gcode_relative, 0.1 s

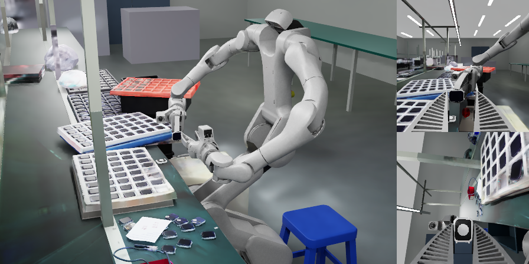R 407 -93 170, 29 95 -9, 2 -11 -99, 35. L 391 30 209, 1 -100 1, -100 -1 0, 49. Camera 950 1690 861, -32 -88 -34, -94 34 0

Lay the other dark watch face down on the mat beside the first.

T1 G91 G1 X0.4 Y-2.8 Z-7.4 A-5.0 B0.2 C0.2 S30.1
T2 G91 G1 X-4.7 Y-1.3 Z-3.2 A0.2 B0.3 C-0.6 S49.7
